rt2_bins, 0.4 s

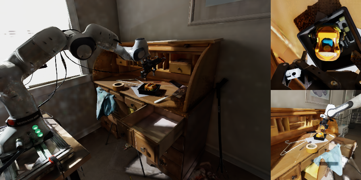R 839 -170 323, 34 1 -94, -91 28 -32, 85. Camera -58 -791 666, 69 62 -38, 64 -76 -7

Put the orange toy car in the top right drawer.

0 128 128 128 128 128 128 1
